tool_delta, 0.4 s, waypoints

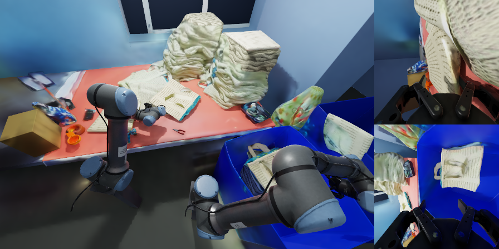R 719 817 285, -27 72 64, 28 69 -67, 87. L -463 915 825, -91 36 18, 36 93 -7, 87. Camera 980, 0 78 63, 100 0 0

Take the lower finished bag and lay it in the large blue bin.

R500500500500500500501 L501469499524501500501
